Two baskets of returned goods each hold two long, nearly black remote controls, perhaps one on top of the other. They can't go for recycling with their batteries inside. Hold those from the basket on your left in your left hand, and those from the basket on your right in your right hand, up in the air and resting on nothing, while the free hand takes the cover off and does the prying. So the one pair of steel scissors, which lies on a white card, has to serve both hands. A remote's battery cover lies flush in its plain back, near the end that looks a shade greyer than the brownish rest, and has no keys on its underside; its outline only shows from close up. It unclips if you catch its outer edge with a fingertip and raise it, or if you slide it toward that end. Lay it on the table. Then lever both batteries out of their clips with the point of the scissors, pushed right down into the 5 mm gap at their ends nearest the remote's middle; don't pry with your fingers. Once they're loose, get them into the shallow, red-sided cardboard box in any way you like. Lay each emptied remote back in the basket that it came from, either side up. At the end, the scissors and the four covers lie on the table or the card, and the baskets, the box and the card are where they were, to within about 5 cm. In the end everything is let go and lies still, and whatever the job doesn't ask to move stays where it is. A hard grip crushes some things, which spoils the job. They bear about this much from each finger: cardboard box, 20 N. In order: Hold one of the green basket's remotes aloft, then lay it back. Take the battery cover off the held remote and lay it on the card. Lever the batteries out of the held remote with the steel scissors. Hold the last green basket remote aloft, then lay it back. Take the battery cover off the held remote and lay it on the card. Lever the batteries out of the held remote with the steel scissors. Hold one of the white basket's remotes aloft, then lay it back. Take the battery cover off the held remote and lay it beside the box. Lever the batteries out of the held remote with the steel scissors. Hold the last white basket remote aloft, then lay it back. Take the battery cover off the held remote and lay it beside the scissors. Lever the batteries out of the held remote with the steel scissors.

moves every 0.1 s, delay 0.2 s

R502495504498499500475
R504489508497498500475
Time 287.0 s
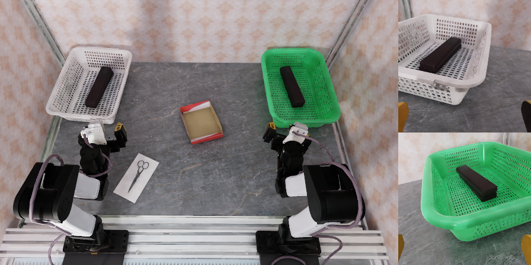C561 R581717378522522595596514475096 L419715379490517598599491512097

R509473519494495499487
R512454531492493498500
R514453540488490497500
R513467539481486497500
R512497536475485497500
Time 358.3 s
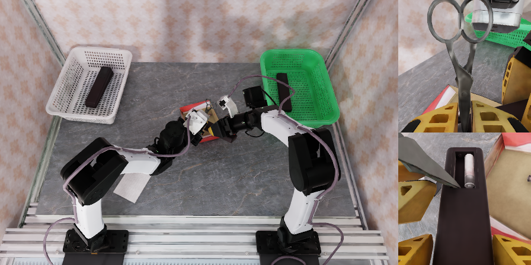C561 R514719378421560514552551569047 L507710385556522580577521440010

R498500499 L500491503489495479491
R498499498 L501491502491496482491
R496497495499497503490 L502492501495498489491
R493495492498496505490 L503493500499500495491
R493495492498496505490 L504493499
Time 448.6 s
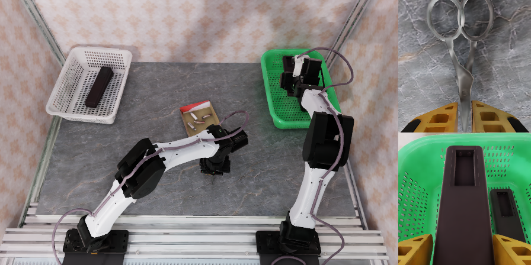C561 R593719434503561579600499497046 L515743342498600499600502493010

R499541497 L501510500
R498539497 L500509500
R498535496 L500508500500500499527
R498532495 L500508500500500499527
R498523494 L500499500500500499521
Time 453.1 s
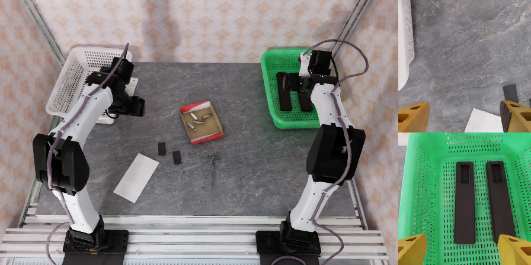C561 R592704418503575566600499496057 L442708388503595530599500490060

R500503501 L471466534516505497500
R500503501 L478468530515504497500
R500503501 L478477531514505498500
R500503501 L477485532513505498500
R500503501 L472488537514505498500
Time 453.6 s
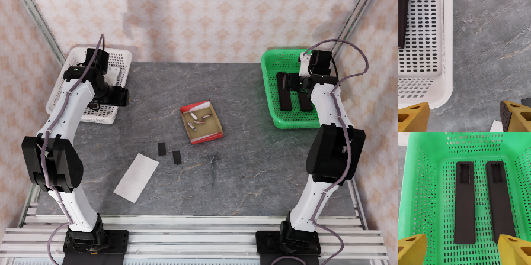C561 R592704418503575566600499496057 L429703395505592539599499489060

R500503501 L465490540515504498500
R500503501 L465492541516505498500
R500503501 L468492542517506499500
R500503501 L479488535516506499500
R500503501 L479488536516505499500
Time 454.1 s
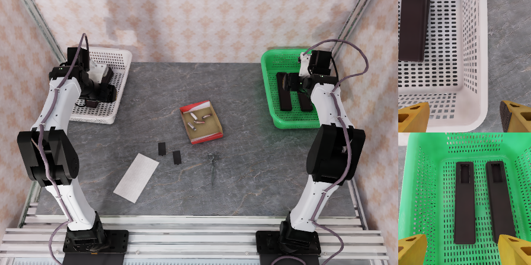C561 R592704418503575566600499496057 L417707402507590543599498488060

R500503501 L476489537516505499500
R500503501 L469493540517505500500
R500502501 L474491534515504500500
R500503501 L476489533515504500500
R500502501 L481484533515505500500
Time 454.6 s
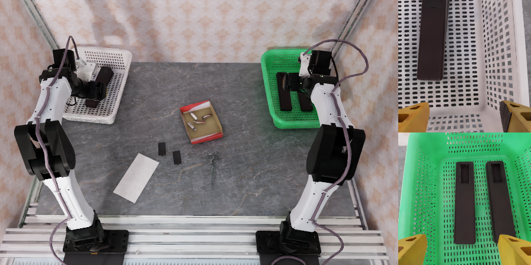C561 R592704418503575566600499496057 L406712410510587549599497486060

R500502501 L481484533516505501500
R500502500 L481485530514504501500
L483485526513503501500
L487483525513503501500
L491481521512503501500
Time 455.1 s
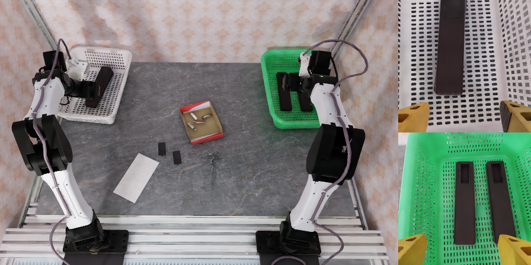C561 R592705418503575566600499496057 L398716416511584554599497484060

L492481521511503501500
L491481521511503501500
L490482521511503501500
L489484519511503501500
L489484519511502501500
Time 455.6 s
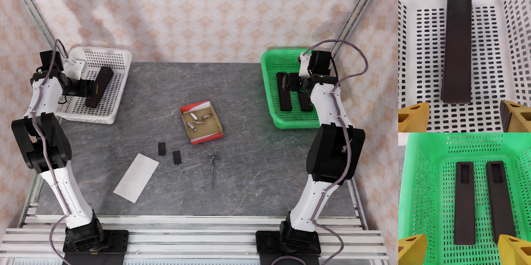C561 R592705418503575566600499496057 L395717419512582556599497483060

L491482519510502501500
L494481518510502501500
L496480517510502501500
L496480514509502501500
L496481514509502501500
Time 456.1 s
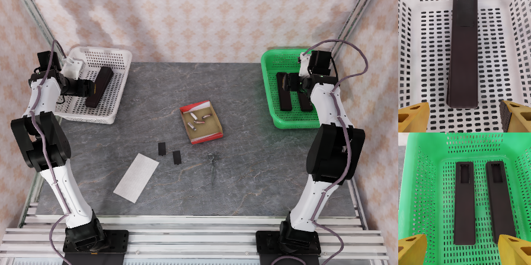C561 R592705418503575566600499496057 L393717420513581557599497483060

L496481514509502501500
L497483513508502501500
L498487509506501501500
L499493505503501501500
L500497501
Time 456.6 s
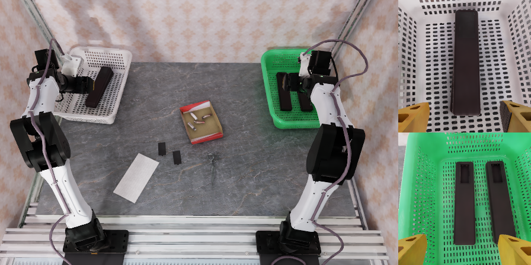C561 R592705418503575566600499496057 L393714423513578562598498482060

hold
hold
hold
L501504503499500500512
L501509507499500500512
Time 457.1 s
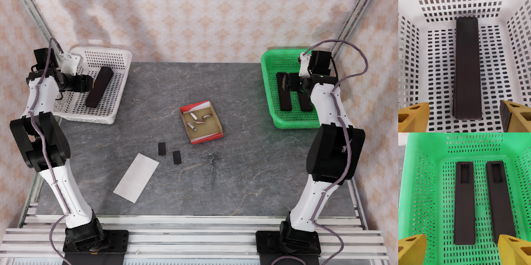C561 R592705418503575566600499496057 L393713424513577563598499481060

L503521516497500501507
L506534522494501501500
L506534520494501501500
L510538518492501501500
L513538517491501501500
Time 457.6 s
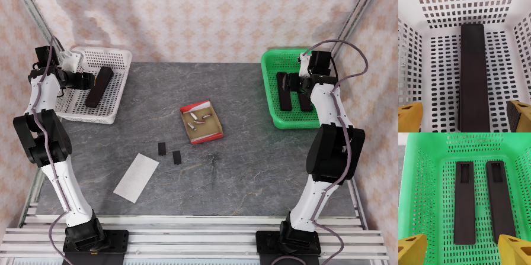C561 R592705418503575566600499496057 L391718432513576564598499480072

L511531513492500502500
L510537507491499502500
L509540502489499501500
L506533501491498501500
L506534499492498501500
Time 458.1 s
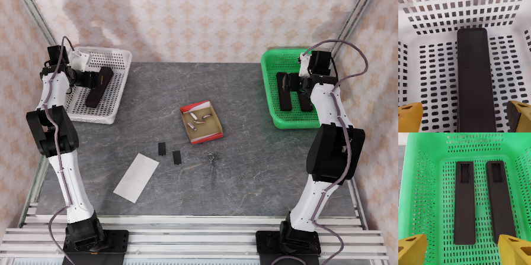C561 R592705418503575566600499496057 L393726440514577562597500478072

L507533494492498501500
L507530496493498501500
L507530497493498501500
L506529498494498501500
L506525499495498502500
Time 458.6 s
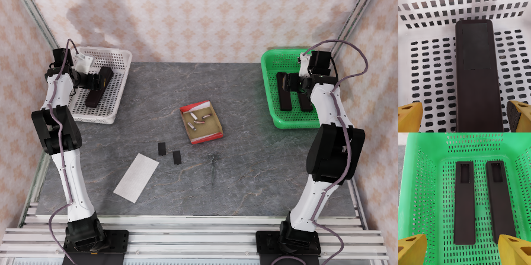C561 R592705418503575566600499496057 L394734441515579559597498478072

L505521500497498502500
L504519500497498502500
L504520500497498502500
L504523499496498502500
L504523499496498502500
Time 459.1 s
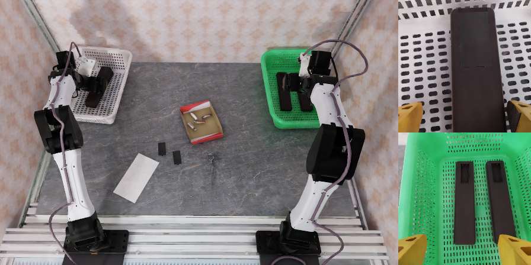C561 R592705418503575566600499496057 L394737442515580558597498477072

L504520498496498501500
L504516498496498502500
L505513498497498502500
L505512498497498502500
L505512498497498501500
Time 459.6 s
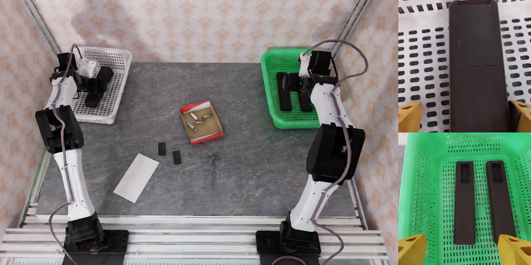C561 R592705418503575566600499496057 L394740442515580558597498477072

L504512497497498501500
L503512496497498500500
L500511495497498500500
L499508496
L499504498
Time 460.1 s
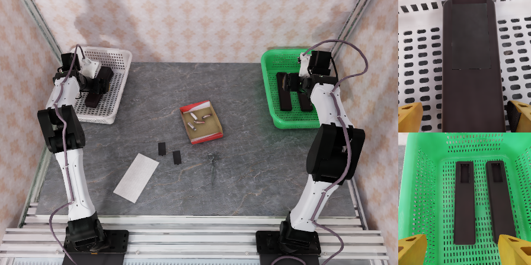C561 R592705418503575566600499496057 L395741442513581557598500478072

hold
hold
hold
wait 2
L500499500500501500460
L500499500500501500460
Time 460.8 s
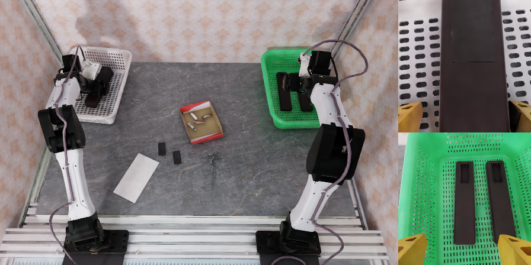C561 R592705418503575566600499496057 L395743441512582556598500480072

L500499500500501500460
L499499500500500500460
L500499500500500500460
L500499500500500500460
hold
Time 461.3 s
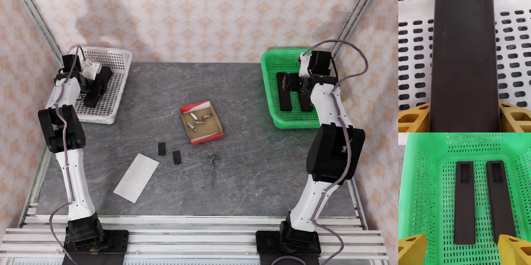C561 R592705418503575566600499496057 L395743442512582556598499479047

hold
L501496499
L502493499
L506486498501499500490
L510479497501497500490
L517477495501495499490
L524475494502493499490
L529477493503493500490
L529478495504493500490
L523478499505495500490
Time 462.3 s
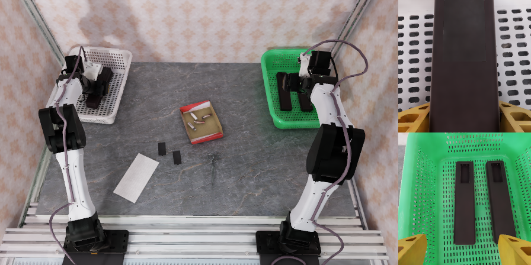C561 R592705418503575566600499496057 L399743439509583556599499485047

L516482502505496500490
L512485503505497500490
L510486502505498500490
L510489502504498500490
L509492502504499500490
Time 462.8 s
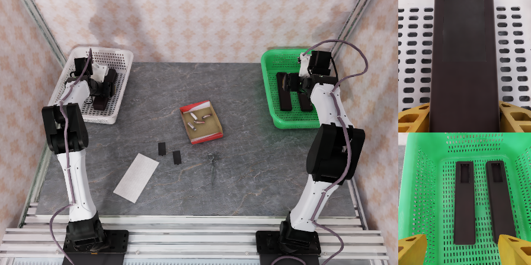C561 R592705418503575566600499496057 L404743438507582557599499489047

L509494502503499499490
L509496502
L509497502
L509497501
L509497501
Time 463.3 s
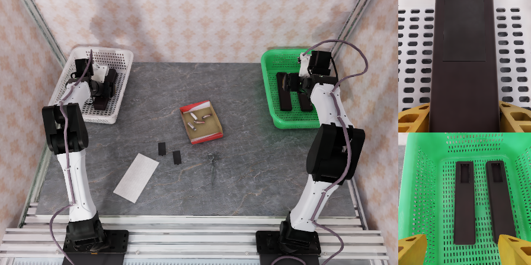C561 R592705418503575566600499496057 L404743438506581558599500489047

L509497501
L508497501
L509497500
L509497500
L508497500
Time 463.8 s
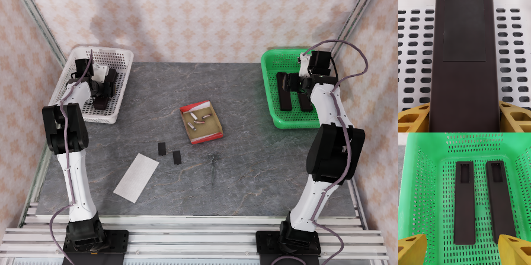C561 R592705418503575566600499496057 L404743439506580559599500490047

L507497500
L507497499
L507497499
L506498499
L506498499
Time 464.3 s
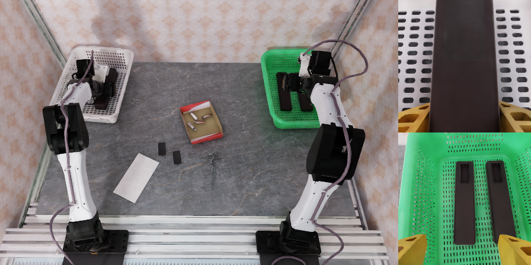C561 R592705418503575566600499496057 L404743439505580560600501491047

L505498498
L504498498
L503498498
L503498499
L503498498499501499514
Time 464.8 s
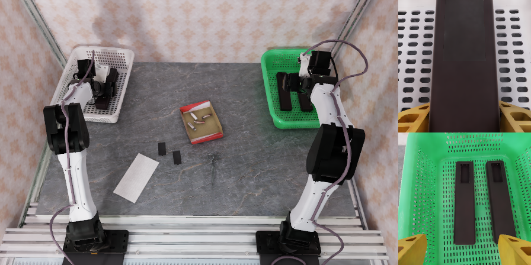C561 R592705418503575566600499496057 L405743439505580560600500491047

L503498498499501499512
L502498499500501499511
L497498499
L495498499
L495498499
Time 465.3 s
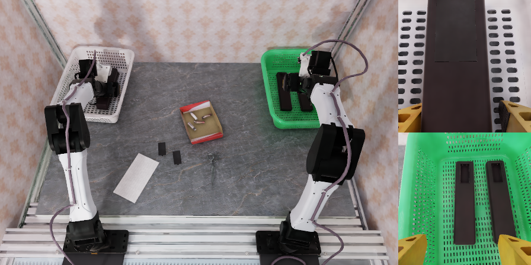C561 R592705418503575566600499496057 L407743439507580560599499490058

L496498499
L495498498
L494495497503500501500
L493492495506500501500
L493488495511500500500
L491484498515499500500
L490483503515499501500
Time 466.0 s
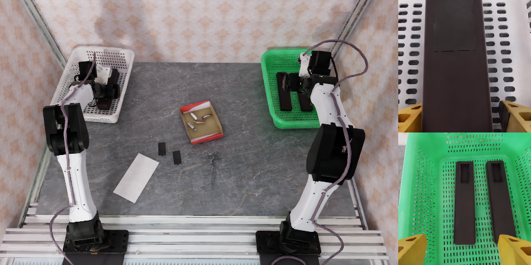C561 R592705418503575566600499496057 L408743436508580560599498489058

L489481509515499501500
L489481514513498502500
L489482515511498502500
L489482515509498502500
L489482514509498502500
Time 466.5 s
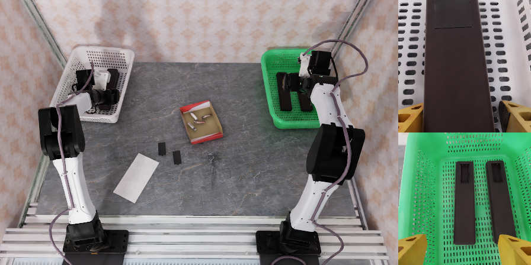C561 R592705418503575566600499496057 L408743432510575565599497488058

L489482514509498502500
L489482514509498503500
L490484513508498503500
L492486510506498502500
L495489508504499502500
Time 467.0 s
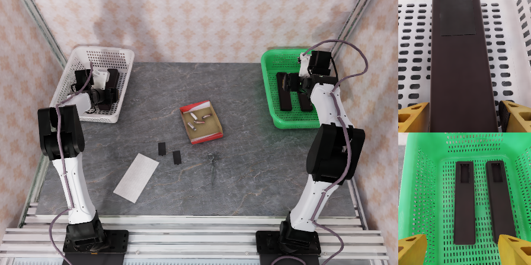C561 R592705418503575566600499496057 L407741433510573568599497488058

L496492505503499502500
L497494504
L498496503
L498497502
L498499501
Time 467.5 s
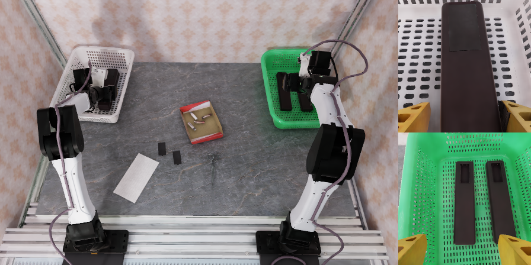C561 R592705418503575566600499496057 L406739435509570571599498489058

L499499501
hold
hold
hold
hold
hold
